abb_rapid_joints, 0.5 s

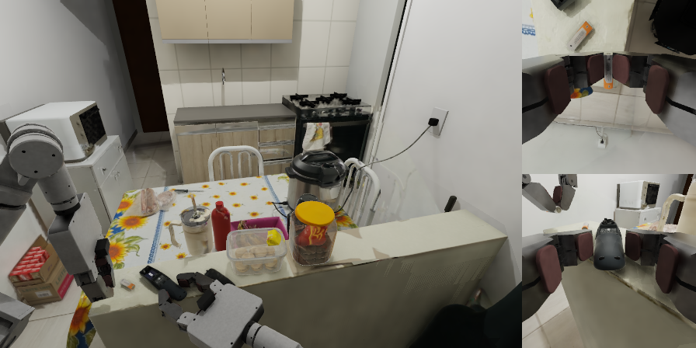R joints 122 -92 12 68 -62 -12 -85, 533 262 20, 54 82 -17, 83 -55 -4, 40. L joints -139 -73 119 -106 -51 135 20, 497 422 49, 1 -1 -100, -95 -32 0, 17. Torso joints 348. Base. Camera 52 0 666, 88 0 -48, 0 -100 0
T_ROB_R: MoveAbsJ [121.7,-92.1,12.5,67.9,-61.8,-11.9,-84.8], vmax, fine, tool0;
T_ROB_R: g_MoveTo 39.9;
T_ROB_L: MoveAbsJ [-138.7,-73.1,119.1,-105.9,-50.5,135.0,19.8], vmax, fine, tool0;
T_ROB_L: g_MoveTo 16.8;
Set_torso [348.3];
Set_base [0.0,0.0,0.0];

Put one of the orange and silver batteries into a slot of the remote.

T_ROB_R: g_MoveTo 39.2;
T_ROB_L: MoveAbsJ [-145.7,-74.8,122.4,-91.4,-56.8,124.9,54.1], vmax, fine, tool0;
T_ROB_L: g_MoveTo 16.4;
